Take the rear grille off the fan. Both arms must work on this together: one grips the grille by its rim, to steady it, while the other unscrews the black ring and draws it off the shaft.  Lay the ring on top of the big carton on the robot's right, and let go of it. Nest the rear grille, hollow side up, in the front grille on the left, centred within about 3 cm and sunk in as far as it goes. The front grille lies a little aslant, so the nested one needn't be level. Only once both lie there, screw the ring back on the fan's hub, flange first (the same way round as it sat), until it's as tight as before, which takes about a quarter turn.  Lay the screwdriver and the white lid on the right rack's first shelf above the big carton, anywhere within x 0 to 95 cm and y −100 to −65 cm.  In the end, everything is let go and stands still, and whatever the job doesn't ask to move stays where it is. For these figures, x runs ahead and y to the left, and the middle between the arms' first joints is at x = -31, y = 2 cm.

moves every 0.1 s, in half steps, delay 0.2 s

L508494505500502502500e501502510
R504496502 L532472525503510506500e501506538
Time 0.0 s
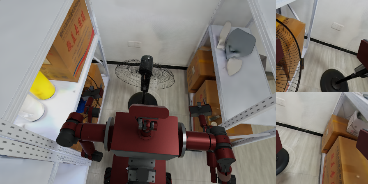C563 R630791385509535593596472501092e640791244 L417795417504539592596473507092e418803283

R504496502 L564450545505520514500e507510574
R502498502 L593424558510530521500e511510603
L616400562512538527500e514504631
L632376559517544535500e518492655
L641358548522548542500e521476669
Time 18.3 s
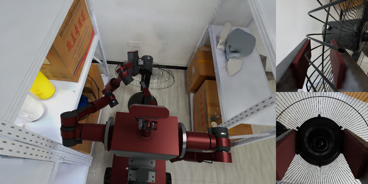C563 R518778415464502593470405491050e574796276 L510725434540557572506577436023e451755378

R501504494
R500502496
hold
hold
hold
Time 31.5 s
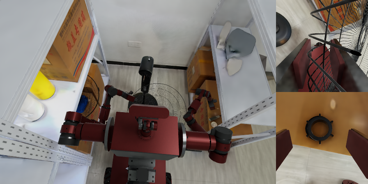C563 R693857403551586504508500400066e605784341 L501820388576565499559432457023e440799317

L446602412432448478490e479504381
L449580428446456483490e483498403
L459558445463468487490e488496429
L475532468479482494490e492496461
L491510487494494499490e499498486
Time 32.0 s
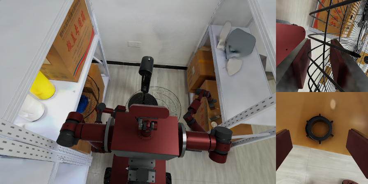C563 R693857403551586504508500400066e605784341 L488845367587549504546416529023e434802289

hold
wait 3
L502500498e500500498
L501500494502496498490e497498486
L501502490502492496490e491496469
L500502482503488494490e488494453
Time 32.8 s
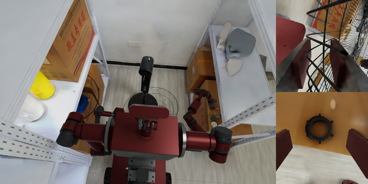C563 R693857403551586504508500400066e605784341 L487846365587548507544416532023e433801282

L500502474505484493490e486488435
L499500466503480494490e483482421
L495496462503478492490e480476413
L488494459503474492490e478468406
L482490455503470492490e475458396
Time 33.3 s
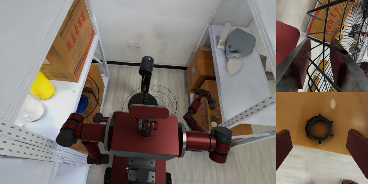C563 R693857403551586504508500400066e605784341 L487846359588542523533412535023e429797265

L476484450501468492490e474448392
L465482447497464494490e472438390
L457480446496460496490e472426388
L447478442494460497490e472416392
L436476439492460499490e471408400
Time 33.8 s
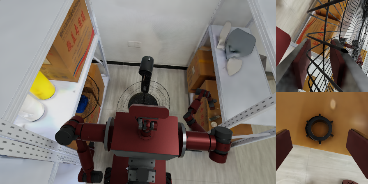C563 R693857403551586504508500400066e605784341 L479841347578536552515410541023e423782238

L428478436488458501490e472400406
L424480432484456501490e474392414
L418482431482456504490e475388424
L413484427480458506490e476388434
L413486423479462508490e477388446
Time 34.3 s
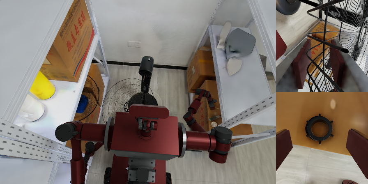C563 R693857403551586504508500400066e605784341 L460834332550543575495415552023e416757215

L415488419477464510490e480390454
L419488421477466510490e483396463
L425490422477470510490e484404473
L431490428479474510490e486414481
L442490435481478510490e493426487
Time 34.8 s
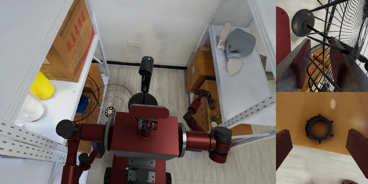C563 R693857403551586504508500400066e605784341 L437830313519561577481426564023e411730203

L455492446483484508490e497442490
L468494461488488503490e495458494
L482496478494492503490e496476498
L495498490e498490498
hold
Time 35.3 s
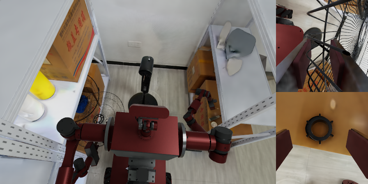C563 R693857403551586504508500400066e605784341 L426828301505571570476433570023e409716200

hold
hold
hold
L496502504e490508501
L488510519502494504490e490526503
L475518540507488507490e501552506
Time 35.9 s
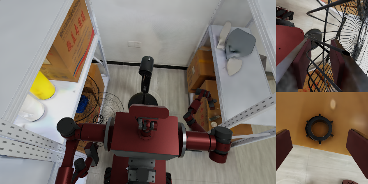C563 R693857403551586504508500400066e605784341 L426828300505572569476433571023e408718201

L463524559509482509490e505574512
L455528576511478511490e506594520
L450530589513472511490e507610530
L446530597513470511490e510624541
L445530603511468511490e511630555
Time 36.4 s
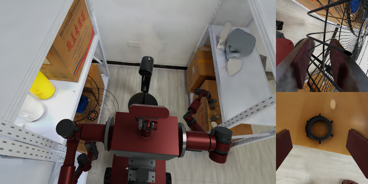C563 R693857403551586504508500400066e605784341 L415835317485566574471425560023e408737206

L446526611511464511490e512638571
L449522609509462509490e514634585
L457518608507464505490e515628599
L467512607504466504490e516618609
L475504605504466502490e517608619
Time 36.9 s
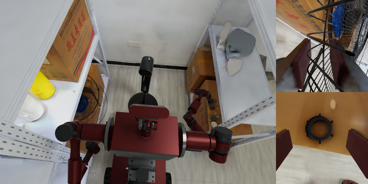C563 R693857403551586504508500400066e605784341 L401843344455558568462419543023e411771226

L482500596502470498490e517592621
L490494589500472498490e515578621
L497488585500474496490e515566621
L502486572499478494490e514550609
L505484562498484496490e512538595
